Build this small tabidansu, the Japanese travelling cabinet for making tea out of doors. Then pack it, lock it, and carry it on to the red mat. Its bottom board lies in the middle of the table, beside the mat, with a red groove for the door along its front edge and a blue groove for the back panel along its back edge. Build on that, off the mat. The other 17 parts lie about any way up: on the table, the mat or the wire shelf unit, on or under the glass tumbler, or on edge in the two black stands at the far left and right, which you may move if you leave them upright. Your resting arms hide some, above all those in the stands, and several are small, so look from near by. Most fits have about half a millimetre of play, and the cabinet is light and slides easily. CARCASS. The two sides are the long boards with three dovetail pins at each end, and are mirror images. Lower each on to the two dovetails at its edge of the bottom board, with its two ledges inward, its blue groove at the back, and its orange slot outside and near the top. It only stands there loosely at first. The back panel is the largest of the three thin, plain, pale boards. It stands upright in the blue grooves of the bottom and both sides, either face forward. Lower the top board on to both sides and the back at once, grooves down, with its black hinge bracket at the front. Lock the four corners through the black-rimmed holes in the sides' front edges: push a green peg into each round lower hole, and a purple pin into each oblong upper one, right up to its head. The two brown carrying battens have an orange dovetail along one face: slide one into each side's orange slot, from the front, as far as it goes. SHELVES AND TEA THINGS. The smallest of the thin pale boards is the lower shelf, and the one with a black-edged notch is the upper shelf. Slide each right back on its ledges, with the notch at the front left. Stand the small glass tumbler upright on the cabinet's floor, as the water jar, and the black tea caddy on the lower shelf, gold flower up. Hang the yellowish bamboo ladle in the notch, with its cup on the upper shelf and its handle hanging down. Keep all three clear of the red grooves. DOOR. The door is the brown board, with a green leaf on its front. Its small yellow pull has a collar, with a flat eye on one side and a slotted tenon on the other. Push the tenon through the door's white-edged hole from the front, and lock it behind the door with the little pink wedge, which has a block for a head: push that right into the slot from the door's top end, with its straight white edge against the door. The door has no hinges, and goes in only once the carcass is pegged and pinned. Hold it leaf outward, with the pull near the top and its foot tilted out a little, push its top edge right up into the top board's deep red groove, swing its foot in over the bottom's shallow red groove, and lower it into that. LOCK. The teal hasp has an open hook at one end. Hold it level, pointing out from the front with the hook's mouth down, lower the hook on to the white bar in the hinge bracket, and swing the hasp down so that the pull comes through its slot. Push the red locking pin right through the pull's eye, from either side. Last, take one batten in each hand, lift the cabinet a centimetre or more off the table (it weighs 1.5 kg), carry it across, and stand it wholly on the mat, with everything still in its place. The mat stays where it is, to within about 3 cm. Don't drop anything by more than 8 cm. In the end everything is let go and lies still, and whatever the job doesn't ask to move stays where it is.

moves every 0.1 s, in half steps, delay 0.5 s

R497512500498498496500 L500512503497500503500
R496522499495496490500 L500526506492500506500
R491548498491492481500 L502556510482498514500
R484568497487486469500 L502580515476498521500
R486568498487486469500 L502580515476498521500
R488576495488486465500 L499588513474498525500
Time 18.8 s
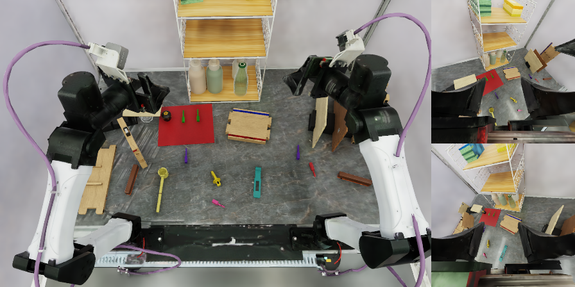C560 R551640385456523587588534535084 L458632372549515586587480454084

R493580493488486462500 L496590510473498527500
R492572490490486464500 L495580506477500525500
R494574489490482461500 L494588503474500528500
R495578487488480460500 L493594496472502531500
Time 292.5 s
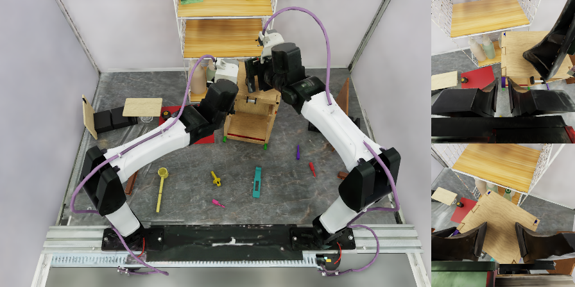C560 R528666410467546582593500537070 L504670394518534592598502480022

R494524492491492495500 L501496490
R495526493491492495500 L499492477
R495524493491492495500 L496488466
R495524493491494495500 L492484458
R493524493491492495500 L488482454
R494524495493494496500 L483484450
R496524496493494496500 L476492452
R496524496491494498500 L474504460496496507500
R496524496493494496500 L471510460493494510500
R496524496493494496500 L471512460493496510500
R494524495493494496500 L471510455493496510500
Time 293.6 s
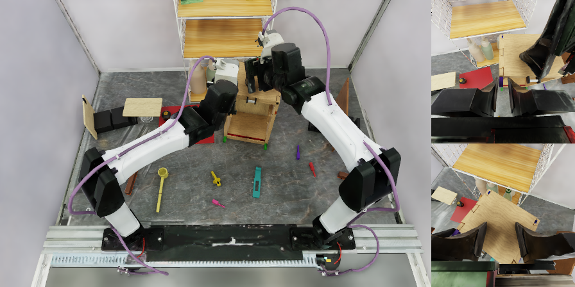C560 R528666409467546582593500537070 L506667392521531593598498479022

R496524496493494496500 L470510456492496512500
R496524496493494496500 L468512460492496512500
R496524496493494496500 L469518466492496515500
R496524496493494496500 L469522469492496515500
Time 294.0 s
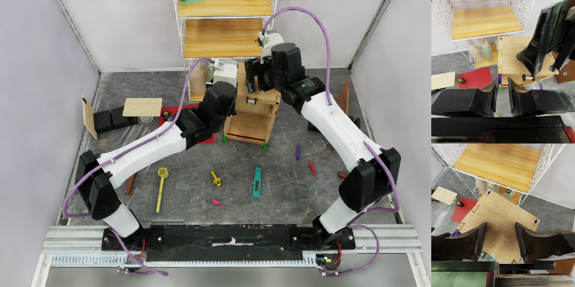C560 R528666409467546582593500537070 L506665390521530593598496479022

R496524496491494498500 L469522469492496515500
R496524496491494498500 L470522470492496515500
R494524495493494496500 L473518473491496513500
R494524495493494496500 L479516481492496512500
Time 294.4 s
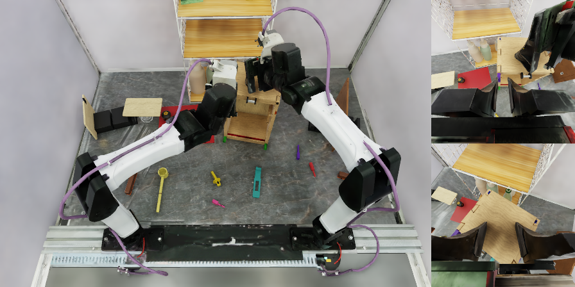C560 R528666409467546582593500537070 L506663388522529593598495478022

R494524495493494496500 L485520489493498510500
R496524496493494496500 L491518495495498509500
R496524496493494496500 L497512497
R496524496493494496500 L500506500
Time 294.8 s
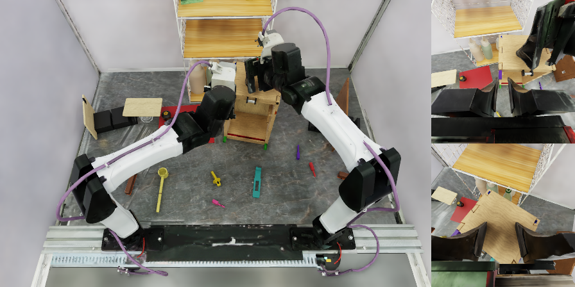C560 R528666409467546582593500537070 L504664386521530593598497479022

R496524496493494496500
R496524496493494496500 L503500503
R496524496493494496500 L503500503
R496524496491494498500 L503500503
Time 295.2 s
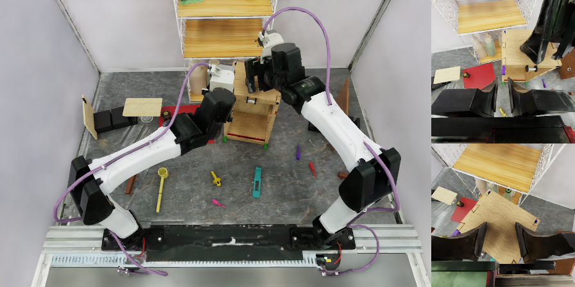C560 R528666409467546582593500537070 L501666384518533593598501481022

R496524496491494498500 L504498501
R496524496493494496500 L504498501
R494524495493494496500 L503500503
R494524495493494496500 L503500503
R496524496493494496500 L503498503
R496524496493494496500 L494502503500500500518
R496524496493494496500 L486504506499500501518
R496524496493494496500 L460514512496500504512
R496524496491494498500 L436522514493500507500
R496524496491494498500 L413526516491500510500
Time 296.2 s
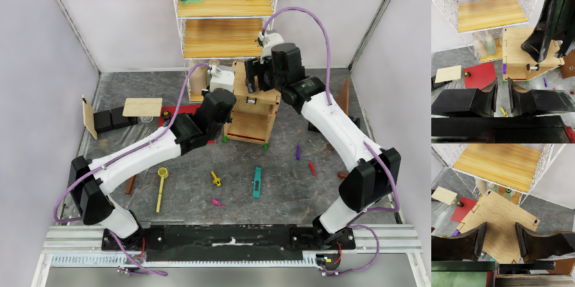C560 R528666409467546582593500537070 L501666384517534592598501481022

R494524495493494496500 L403518515491502510500
R494524495493494496500 L404516510489504512500
R494524495493494496500 L436516502491506510500
R496524496493494496500 L438526497489508512500
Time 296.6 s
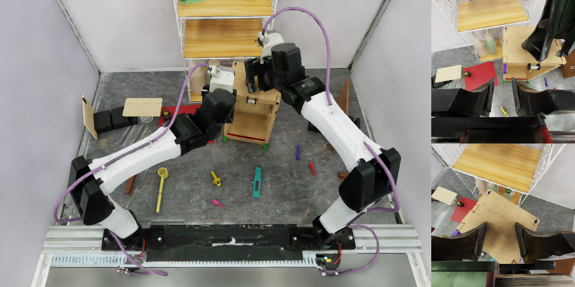C560 R528666409467546582593500537070 L498669385516536592598503482039

R496524496493494496500 L435534495486508512500
R496524496493494496500 L415542496484508515500
R496524496493494496500 L428526496489506512500
R496524496493494496500 L433526488488508511500
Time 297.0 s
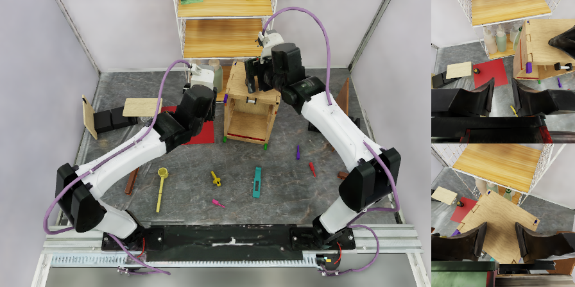C560 R528666409467546582593500537070 L483670389511539591599505486039

R496524496493494496500 L434532483488510511500
R496524496493494496500 L418540483484508512500
R496524496491494498500 L431534484486506509500
R496524496491494498500 L439532477486508509500
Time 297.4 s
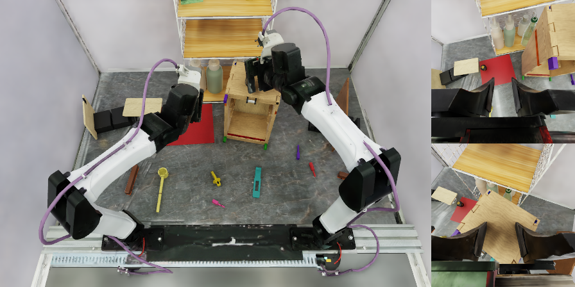C560 R528666409467546582593500537070 L472675389508544589599509487039

R496524496493494496500 L439536472485510508500
R494524495493494496500 L425544467483508509500
R494524495493494496500 L438536473486508506500
R494524495493494496500 L446538467487510505500
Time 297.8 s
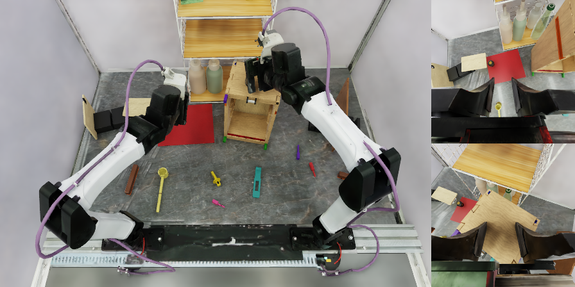C560 R528666409467546582593500537070 L461679388506549587598512487039

R496524496493494496500 L447542463486512504500
R496524496493494496500 L434550456483510504500
R496524496493494496500 L449536464487508502500
R496524496493494496500 L456538460487510502500
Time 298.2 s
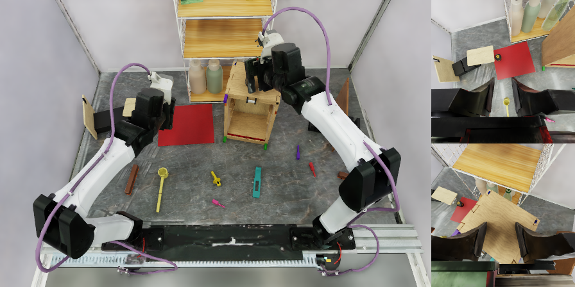C560 R528666409467546582593500537070 L450684385503554584598514488039

R496524496493494496500 L459546452486512501500
R496524496493494496500 L446556443484510499500
R496524496491494498500 L458544454487510499500
R496524496491494498500 L468544452489512498500
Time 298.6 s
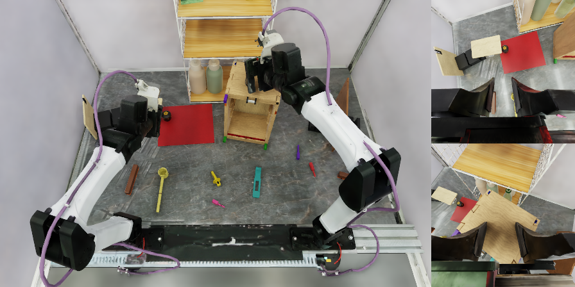C560 R528666409467546582593500537070 L440689381501558582598515488039

R496524496493494496500 L475548447488514495500
R494524495493494496500 L464560435487512494500
R494524495493494496500 L475546447488510495500
R494524495493494496500 L483546447491512492500
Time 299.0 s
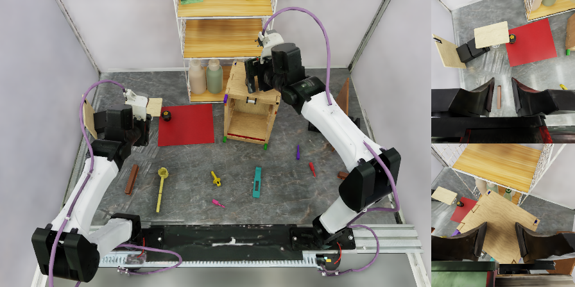C560 R528666409467546582593500537070 L431695374500562579598514489039

R496524496493494496500 L490552445492514490500
R496524496493494496500 L484564431491512489500
R496524496493494496500 L485564430494510489500
R496524496493494496500 L500558438495512487500
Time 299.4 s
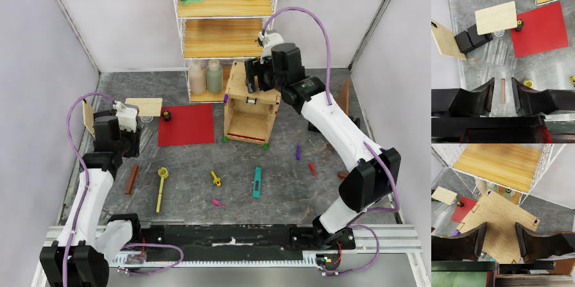C560 R528666409467546582593500537070 L423701367500565576599513489039

R496524496493494496500 L507552447498514487500
R496524496491494498500 L514544458498514487500
R496524496491494498500 L515536465498514487500
R496524496493494496500 L518532471498514487500
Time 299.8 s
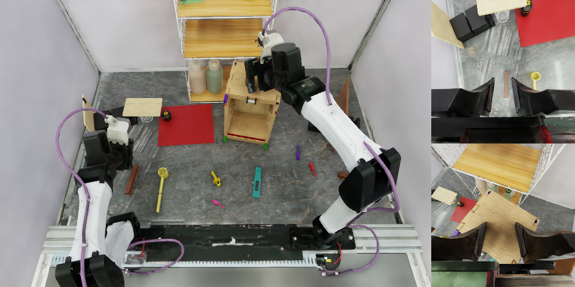C560 R528666409467546582593500537070 L418709358500566575599510491039

R494524495493494496500 L520526475499514489500
R494524495493494496500 L520526478499512489500
R496524496493494496500 L522524479499512489500
R496524496493494496500 L519520482499510489500
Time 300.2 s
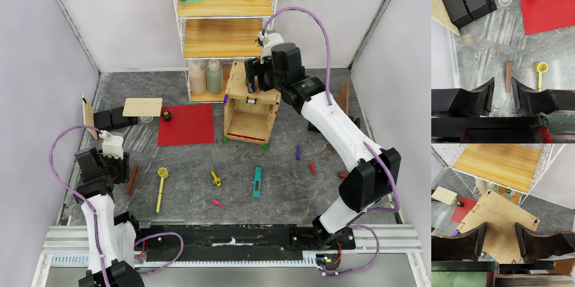C560 R528666409467546582593500537070 L416715352502566575599507491039

R496524496493494496500 L519520482499510489500
R496524496493494496500 L519520482501510490500
R496524496493494496500 L522518485501510490500
R496524496491494498500 L522514488501510490500
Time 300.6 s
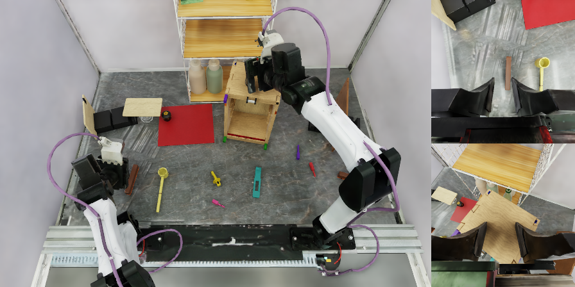C560 R528666409467546582593500537070 L416718349503566575599506490039

R496524496491494498500 L522510493498510490500
R494524495493494496500 L521508495498510490500
R494524495493494496500 L520508493500510492500
R494524495493494496500 L520508493500510492500
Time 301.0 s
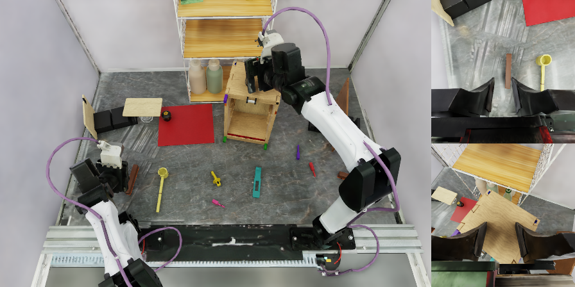C560 R528666409467546582593500537070 L415720347504565576599505491039

R496524496493494496500 L517508494500508492500
R496524496493494496500 L514506496498506493500
R496524496493494496500 L510504498
R496524496493494496500 L503502500
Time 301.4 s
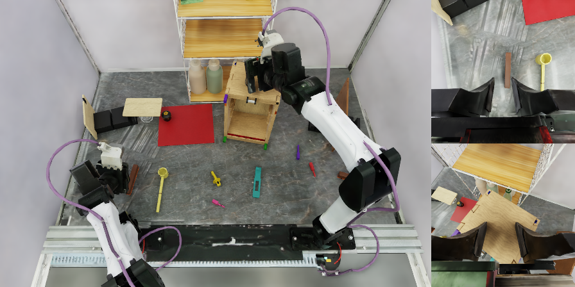C560 R528666409467546582593500537070 L416720347505565576599505489039

R496524496493494496500
R496524496493494496500
R496524496491494498500
R496524496491494498500
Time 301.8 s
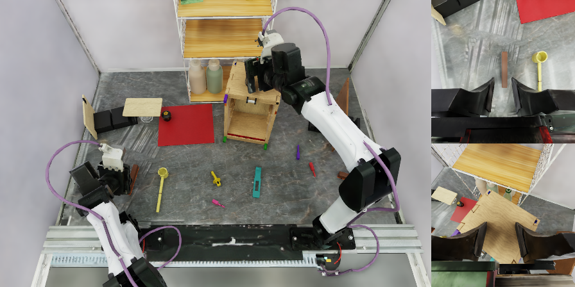C560 R528666409467546582593500537070 L418721346510565575599501486039

R494524495493494496500 L499504501
R494524495493494496500 L499508501
R494524495493494496500 L500522506
R496524496493494496500 L499530510501496501500
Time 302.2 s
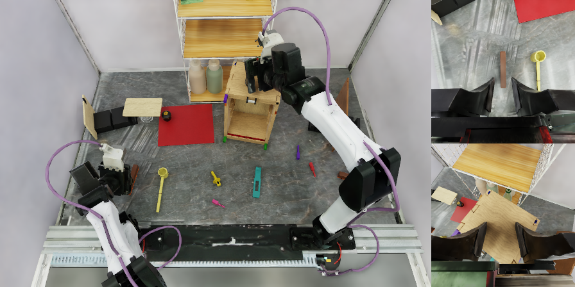C560 R528666409467546582593500537070 L418721346511565575599500485039

R496524496493494496500 L497534516503496503500
R496524496493494496500 L494528519504494504500
R496524496493494496500 L488518522505494507500
R496524496493494496500 L487512520506494508500
R496524496493494496500 L485510519506494508500
R496524496493494496500 L485510516505494507500
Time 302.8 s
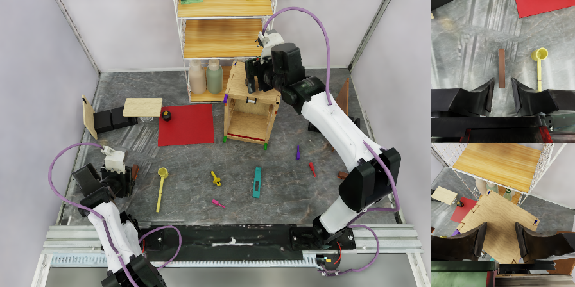C560 R528666409467546582593500537070 L420726345513567574599498485039

R496524496491494498500 L485510516505494507500
R496524496491494498500 L487508515505494507500
R496524496493494496500 L488506516505494507500
R494524495493494496500 L489500515505494507500
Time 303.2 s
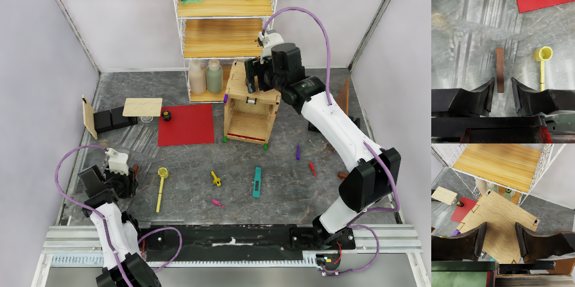C560 R528666409467546582593500537070 L420730346513566574599498485039

R494524495493494496500 L488496513506494505500
R496524496493494496500 L488496511504494504500
R496524496493494496500 L489496509503494506500
R496524496493494496500 L491494510503496506500
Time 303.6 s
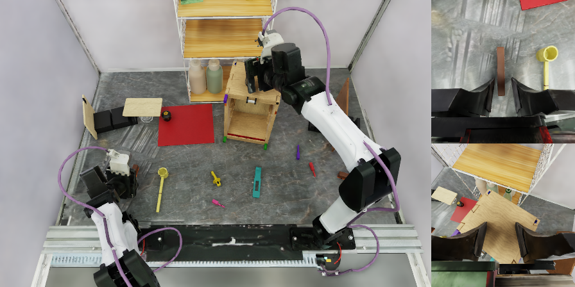C560 R528666409467546582593500537070 L420733347512566574599499485039

R496524496493494496500 L489494509503496506500
R496524496493494496500 L490496508503496503500
R496524496491494498500 L493498505
R496524496491494498500 L496498502
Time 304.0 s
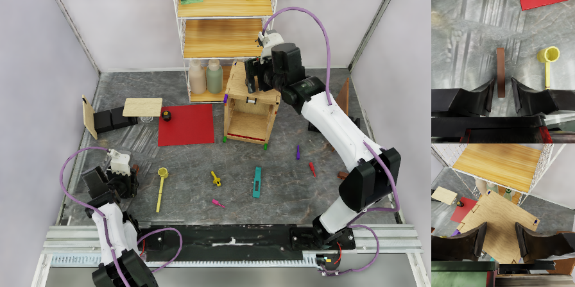C560 R528666409467546582593500537070 L420733347512566574599499485039

R494524495493494496500
R494524495493494496500
R494524495493494496500
R496524496493494496500
